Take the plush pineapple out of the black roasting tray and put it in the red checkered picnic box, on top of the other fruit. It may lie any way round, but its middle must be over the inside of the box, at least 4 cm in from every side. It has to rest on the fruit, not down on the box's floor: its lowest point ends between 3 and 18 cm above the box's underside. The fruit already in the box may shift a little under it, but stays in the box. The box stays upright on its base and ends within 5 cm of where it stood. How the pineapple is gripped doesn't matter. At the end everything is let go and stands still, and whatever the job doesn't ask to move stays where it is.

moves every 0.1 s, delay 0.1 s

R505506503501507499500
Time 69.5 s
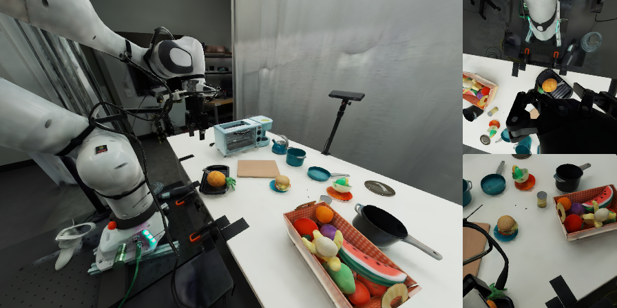C530 R463556386493598479434511574088e389465314

R511512506502514498500
R520525510504523496500
R526537514505529496500
R528553516506535495500
R528563516506538495500
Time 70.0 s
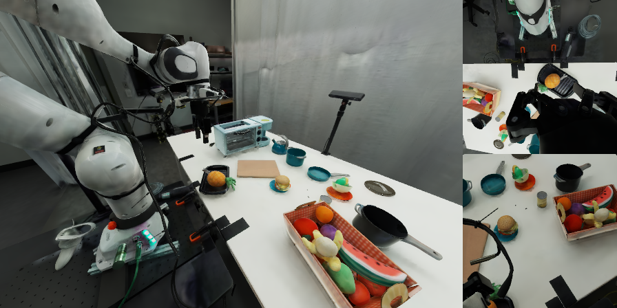C530 R469562389494599484451511587088e391463317

R521566514506539495500
R515563510506540495500
R508553507506539495500
R505543505506537495500
R502529503506533495500
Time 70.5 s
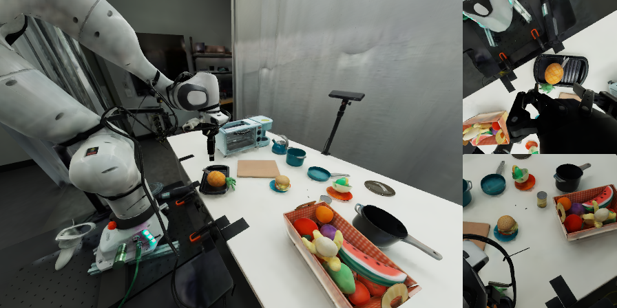C530 R477585393496600494498506600088e400459329

R501519501505529495500
R500510500504520496500
R500504499502512497500
R500501499502506498500
R501499500502504498500
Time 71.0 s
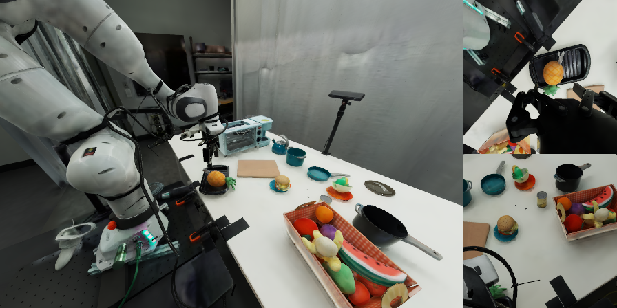C530 R477591393499600499524502597088e402459332

R501499500501503498500
R500499499501503499500
hold
hold
R500499498
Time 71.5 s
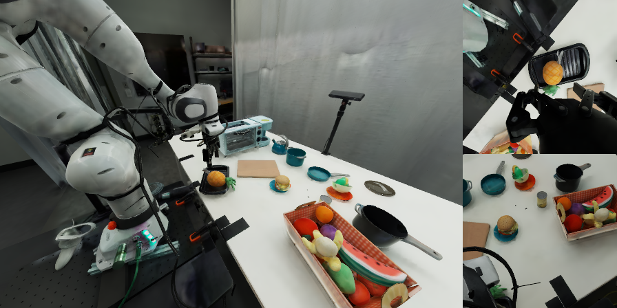C530 R477591394499600500527501596088e402459332

R500498499
R500498499
R500497499
R500498499
hold
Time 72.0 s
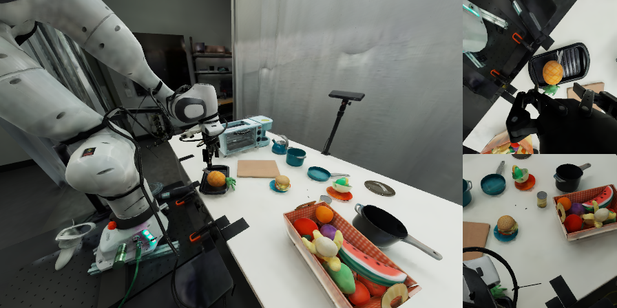C530 R477591394500600500528500596088e401459332

hold
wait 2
R500511506
R502523511
R503534515
R503544517
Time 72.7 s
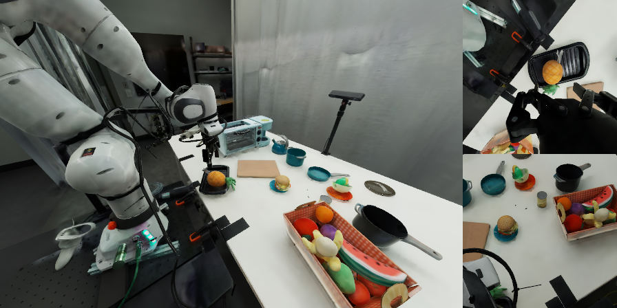C530 R477592394502600500528499596088e402459333

R503551515
R503554513499500503500
R503555510499500503500
R502552508499499503500
R501542508500499503500
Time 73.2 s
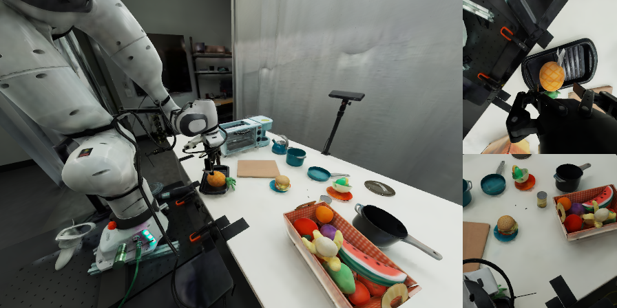C530 R478606397503600500529499596088e416458341

R501536508500499503500
R501530509500499503500
R502527509
R502524510
R502521510
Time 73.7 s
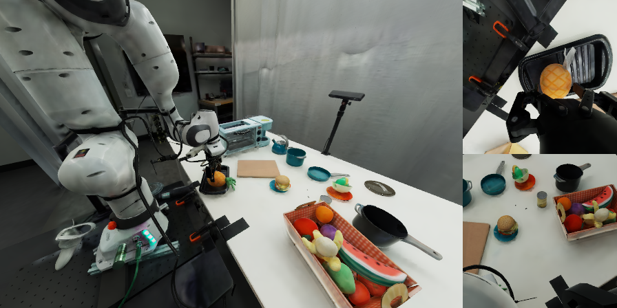C530 R478616396502600499529500596088e429459346

R502520509
R503520508
R503520507
R502519507
R502516507501499503460
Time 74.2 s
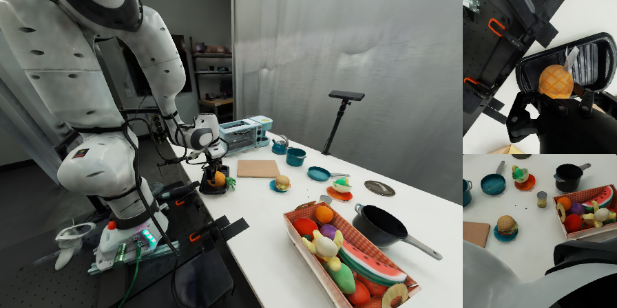C530 R478619397502600499529500596088e435461348

R501514508501499502460
R501511508501499502460
R501510507501499502460
R500509507500499502460
R499508506500499502460
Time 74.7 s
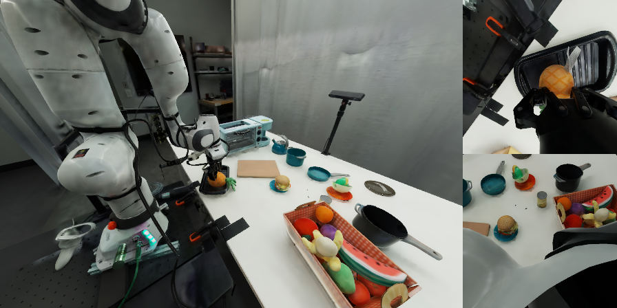C530 R479620397502600500529500596043e437461348

R498508505500499502461
R497507504500499502462
R496507503500499502462
R496507503500499502462
R496507503
R496506502
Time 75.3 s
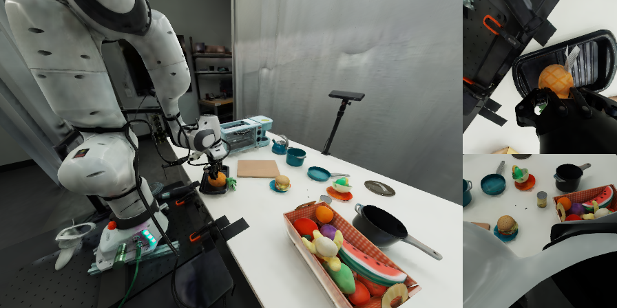C530 R479621398502600500528500596038e438462349

R496506502
R497505501
R497504501
R497504501
R497503500
R497493500
R497483500
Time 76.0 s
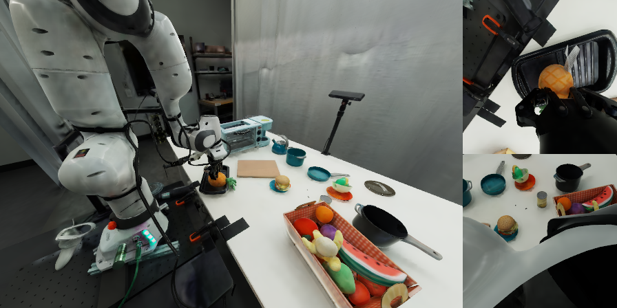C530 R479621398501600500528500596037e439462349

R497463500
R498443497
R504421489498497498490
R510404482498496497490
R520400470499494496490
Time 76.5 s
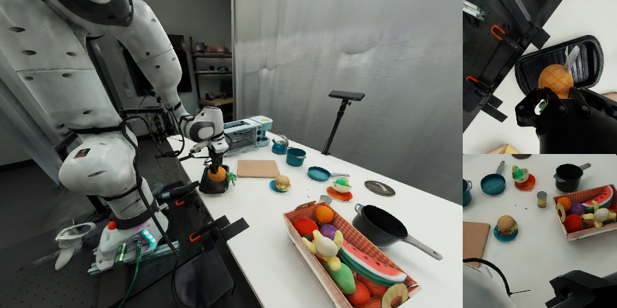C530 R480610400497600500528501596037e427459345

R528403461500493497490
R537418452502492498490
R543433447502492499490
R551450441501491500490
R557462437500490501490
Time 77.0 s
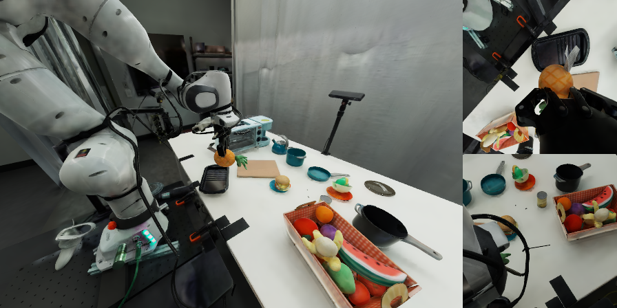C530 R494580387501600501519499598037e404459332

R560473437499489501490
R562480438499488502490
R563488440499487502490
R565494441499487503490
R566496441499487503490
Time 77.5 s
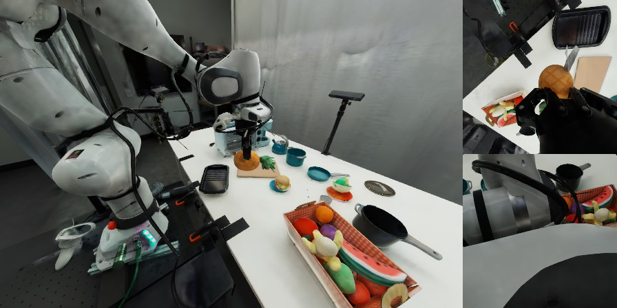C530 R517572363503600501507499600037e410458331

R568497441499487503490
R569496441499488503490
R569495441499488503490
R569496441499488503490
R569496441499488503490
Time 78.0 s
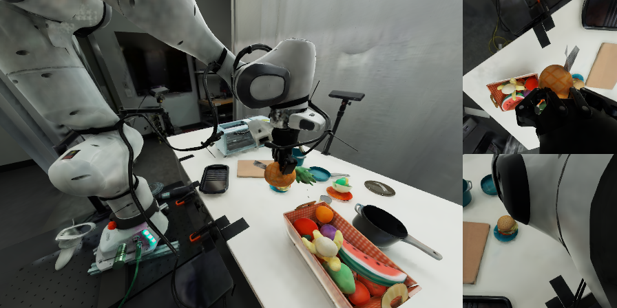C530 R542572339502600500493500600037e431459332

R563500447500488503490
R557503453501489503490
R545509466502490502490
R535513477503491502490
R521512490504493502490
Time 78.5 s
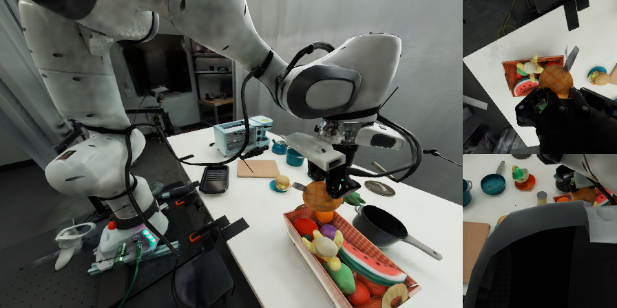C530 R564576318501600497481504598037e451464332

R512508499504495501490
R506500504505497500490
R503494506505498500490
R502490506505498499490
R501489506505499499490
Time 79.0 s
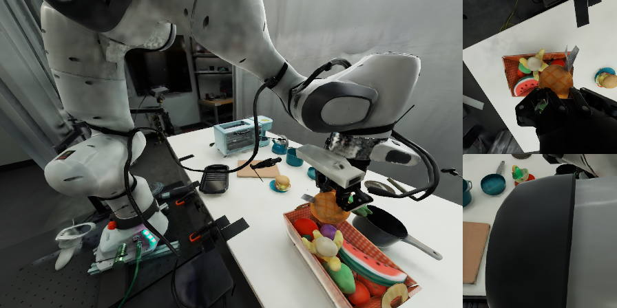C530 R568581315499600496477504597037e459468331

R501490506505499499490
R500490506505499499490
R499491504504499500490
R498492502
R496494502
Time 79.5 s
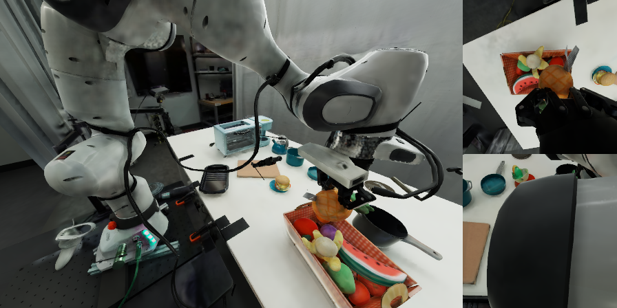C530 R569580316500600499476501597036e459468331

R496495503
R496497503
R496498502
R497499501
R498501499
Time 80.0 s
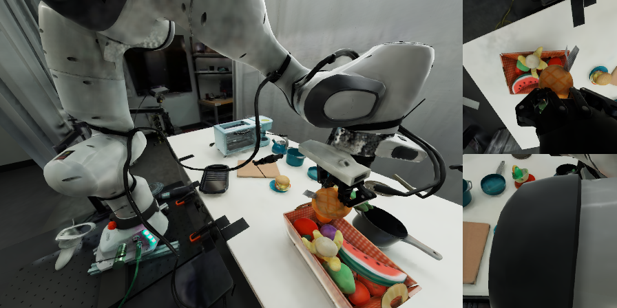C530 R568579317499600501476499597036e458468331

R498501499
R498502499
R498502500
R498502500
hold
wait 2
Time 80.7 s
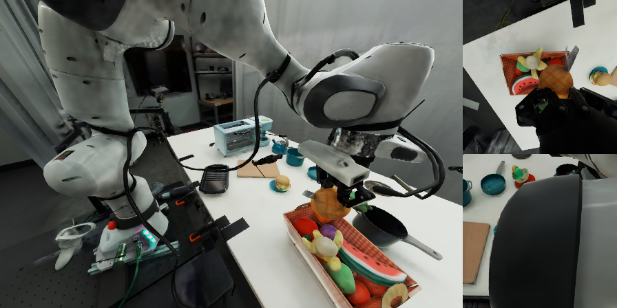C530 R568579316499600501476499597036e458468331

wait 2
R503511503
R505524505
R506531505
R507536504499499499490
R509537502
R509535500
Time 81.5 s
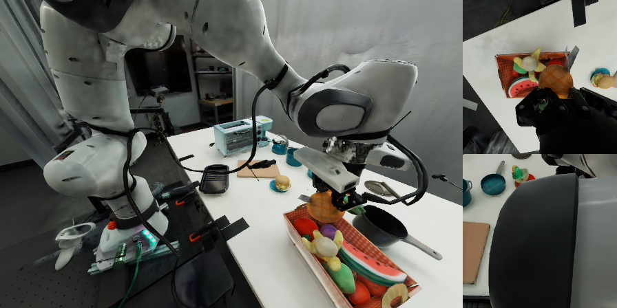C530 R567585318499600501475499597036e459468331

R509529500
R509524500
R509521500
R509518500
R509518500
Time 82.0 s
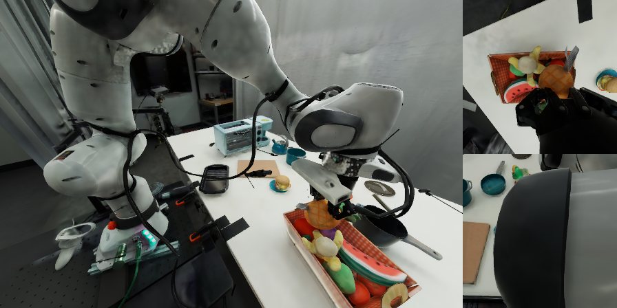C530 R567593318499600500475500597036e463471331

R508517500
R508518500
R508518500
R508515500500500499540
R508513500500500499540
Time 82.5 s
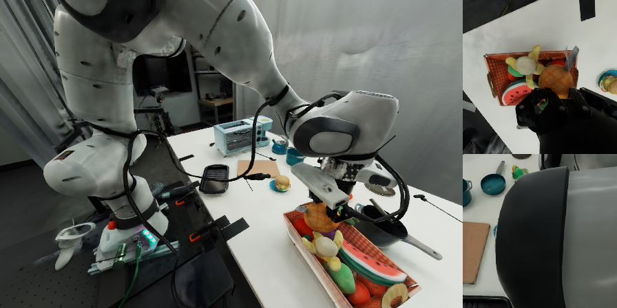C530 R567596318499600500476500597036e464472331

R508510499500499499540
R508509499500499499540
R508509499500499499530
R508509499500499499517
R507508499500499500505
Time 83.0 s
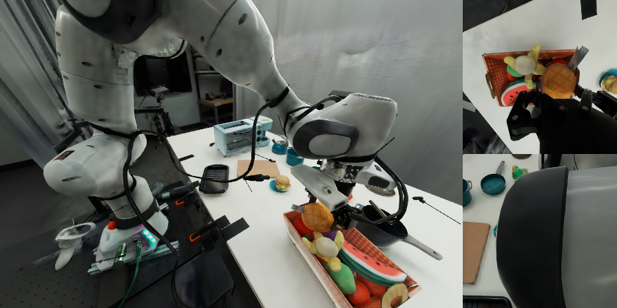C530 R568597318500600500475500597086e465472331

R505507499
R504504499
R505502499
R504499499
R503498499
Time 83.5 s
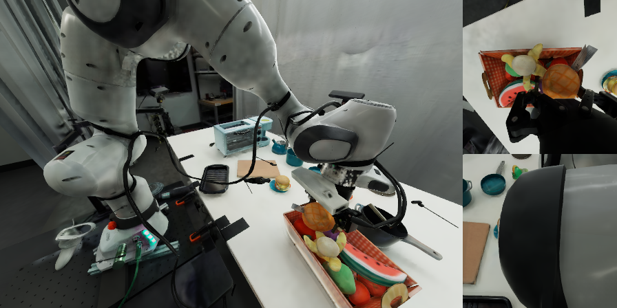C530 R569599318500600500475500597088e467473331

R501497500
R499497500
R498498500
R497499500
R497499500
R497499500
R497499500
R497499500
R498499500
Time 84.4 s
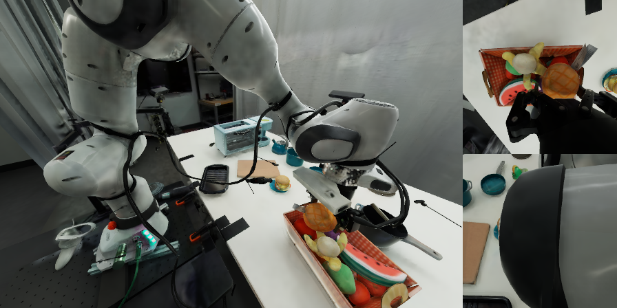C530 R570599318500600500475500597088e467474331

R498498499
R499498500
R499498500
R499498500
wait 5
R499487500
R499475500
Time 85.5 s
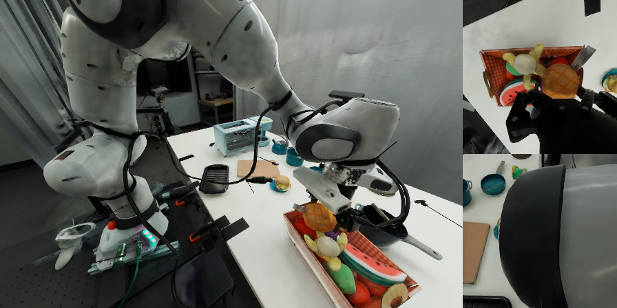C530 R569599318499600500475500597088e466473331

R500455500
R500440500
R500433500
R499434499
R499449498
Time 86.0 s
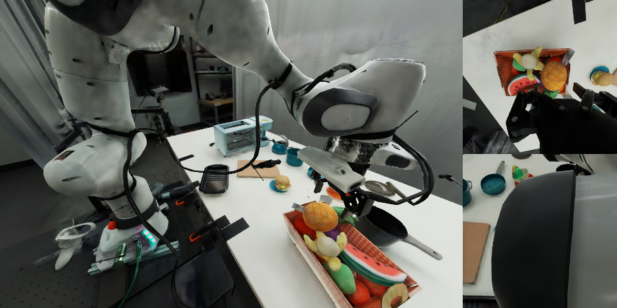C530 R569581318499600502475498597088e460469331

R500464497
R501484496496500500500
R502497496496500500500
R503504495496500501500
R503505495496500501500
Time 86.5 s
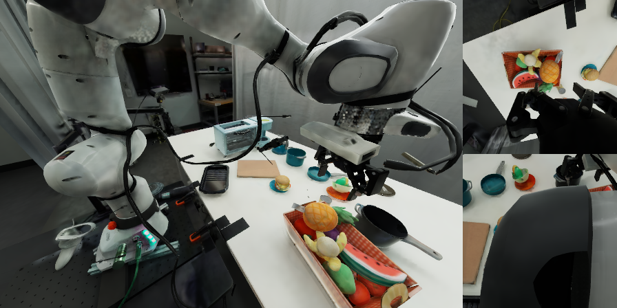C530 R568567319500600504475496597088e454466331

R503505495496500501500
R503505495496500501500
R504505496496501500500
R504505498497501500500
R504504499
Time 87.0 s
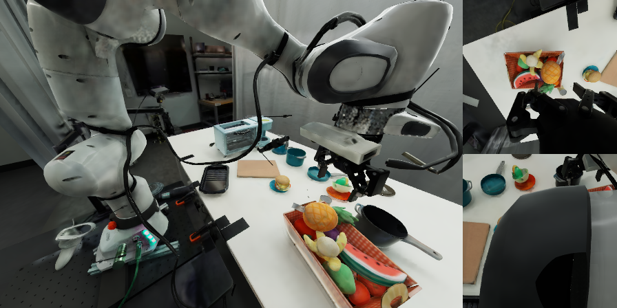C530 R568568318500600501474499597088e454466331

R505503500
R505501499
R504500499
R503499499
hold
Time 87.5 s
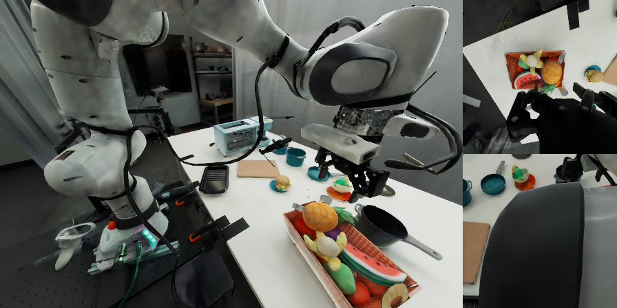C530 R569569318499600500475500597088e455466331

hold
hold
hold
hold
hold
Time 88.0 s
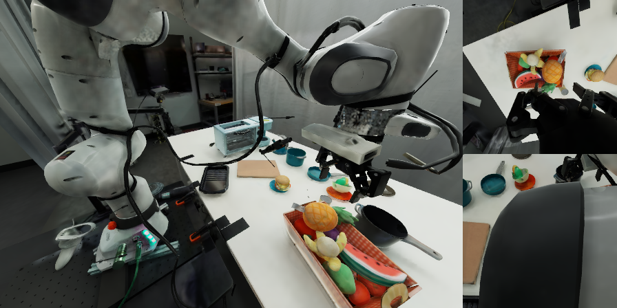C530 R569569318500600500475500597088e455466331

hold
hold
hold
hold
hold
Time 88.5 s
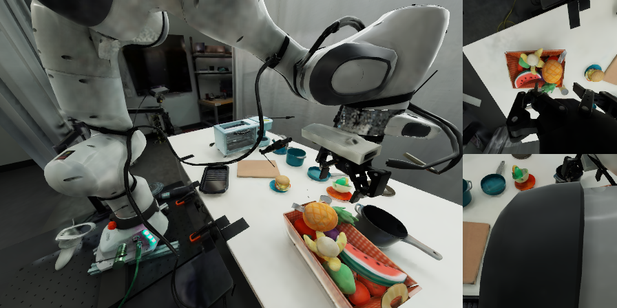C530 R569569318500600500475500597088e455466331

hold
hold
hold
hold
hold
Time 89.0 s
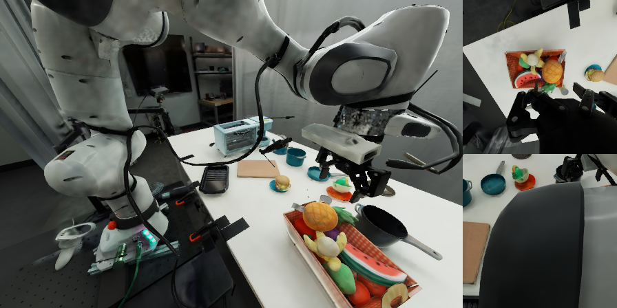C530 R569569318500600500475500597088e455466331

done
